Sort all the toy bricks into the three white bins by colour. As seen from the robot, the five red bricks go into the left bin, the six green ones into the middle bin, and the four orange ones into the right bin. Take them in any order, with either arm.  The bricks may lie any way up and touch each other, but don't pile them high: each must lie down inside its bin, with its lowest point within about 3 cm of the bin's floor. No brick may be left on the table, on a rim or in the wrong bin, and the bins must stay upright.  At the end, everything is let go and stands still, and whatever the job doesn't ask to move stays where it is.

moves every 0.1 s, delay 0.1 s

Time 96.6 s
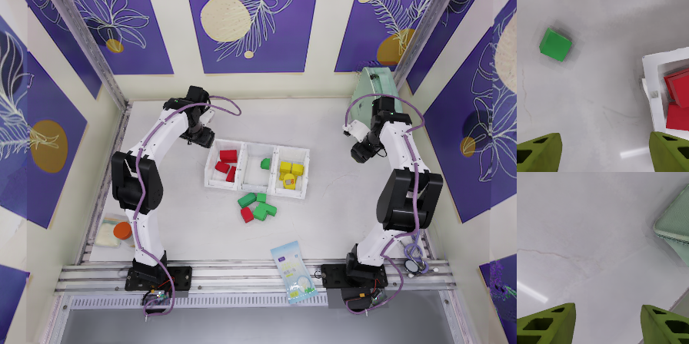C560 R590704388504596528574478564040 L446704404492594533595517474055

L473503541515442491500
L472506545517443491500
L476519543517448491500
L480531540517452491500
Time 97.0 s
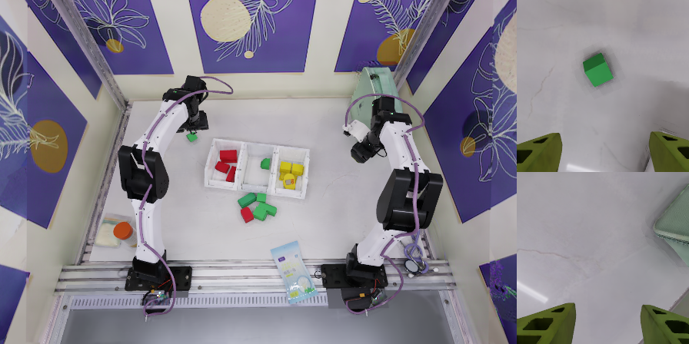C560 R590704388504596528574478564040 L439703417481590539596508528055

L486541524510466495500
L491543516505477498500
L495529511504487500500
L496520509503492501500
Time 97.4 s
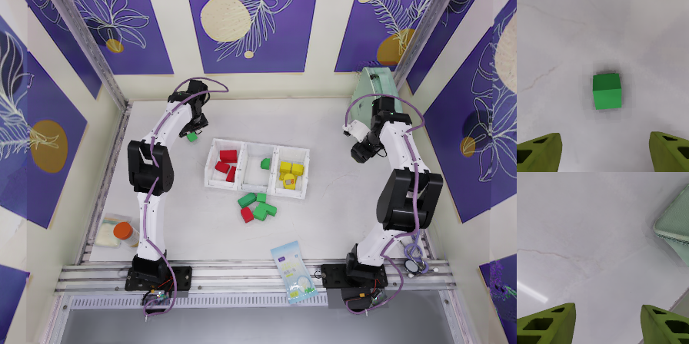C560 R590704388504596528574478564040 L435712422473589536583502556055

L497515507503494501500
L497515507502496501500
L498515506502496501500
L498515506501497502500
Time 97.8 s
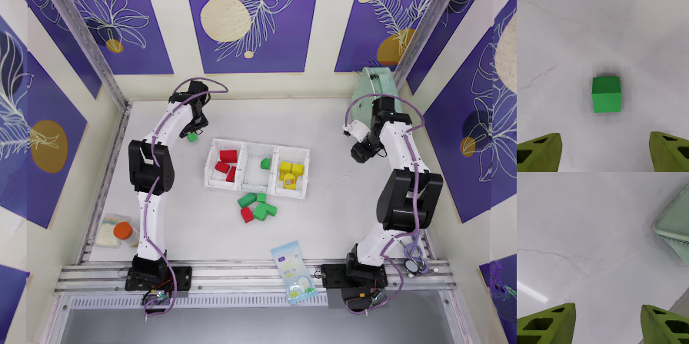C560 R590704388504596528574478564040 L435713422472589537581501559055

L498515504501497502500
L499512503
L500505501
L501499502
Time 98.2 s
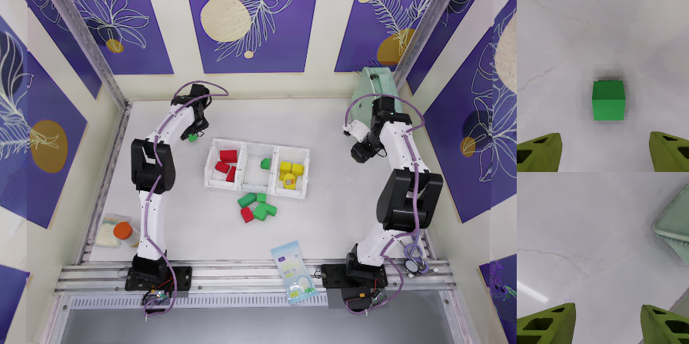C560 R590704388504596528574478564040 L434717423470588537579502561055

L501497501
L501498500
L501498499
L501498499
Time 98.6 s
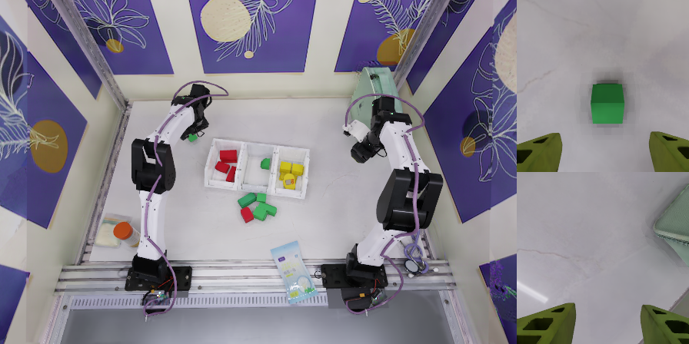C560 R590704388504596528574478564040 L434717424469587537579501562055

L501498499
L501498499
L501498499
L501498499
hold
R488498487498494498516 L504501510508501502500
R475497474496487497516 L507503521516502505500
R455499457493475494509 L503517522519502508500
R438497446491463492500 L503520523521503510500
